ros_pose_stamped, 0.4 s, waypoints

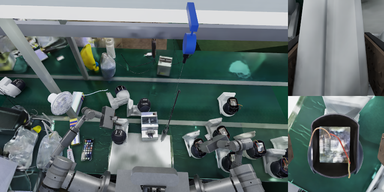R 299 -349 240, 36 19 -91, 47 -88 0, 78. L 465 234 146, 12 -66 -74, -98 3 -18, 40. Camera -103 36 1376, 55 2 -83, 4 -100 1
right_pose: {position: {x: 0.2988, y: -0.3490, z: 0.2401}, orientation: {x: -0.949, y: -0.235, z: -0.204, w: 0.050}}
right_gripper: {position: 0.0780}
left_pose: {position: {x: 0.4649, y: 0.2336, z: 0.1463}, orientation: {x: 0.629, y: -0.690, z: 0.302, w: 0.192}}
left_gripper: {position: 0.0403}

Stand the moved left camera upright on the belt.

right_pose: {position: {x: 0.2983, y: -0.3492, z: 0.2406}, orientation: {x: -0.948, y: -0.237, z: -0.205, w: 0.052}}
left_pose: {position: {x: 0.4766, y: 0.2031, z: 0.2479}, orientation: {x: 0.692, y: -0.626, z: 0.320, w: 0.164}}
left_gripper: {position: 0.0000}
